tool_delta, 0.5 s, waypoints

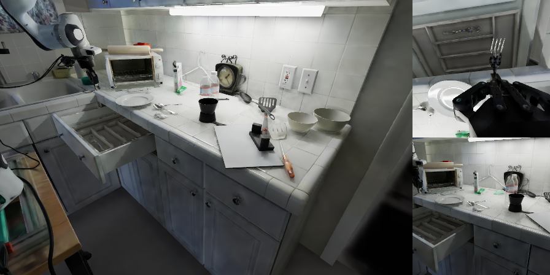R -599 333 1099, 10 99 8, -64 1 77, 6. Camera 419, 1 51 86, 100 -1 0

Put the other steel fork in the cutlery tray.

R601571597497500486494
